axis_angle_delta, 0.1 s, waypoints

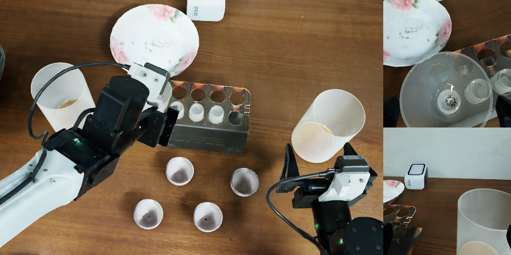R 245 -238 183, 99 7 -9, 6 -100 -4, 99. L 347 49 142, 69 -32 -65, -41 -91 1, 84. Camera 4 3 856, 38 -4 -92, 1 -100 4

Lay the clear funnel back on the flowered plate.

right position: 0.0 0.0 0.0
left position: 1.0 -0.5 1.0; rotation: 0.16 -0.92 -0.36 1.8; gripper: 8.4
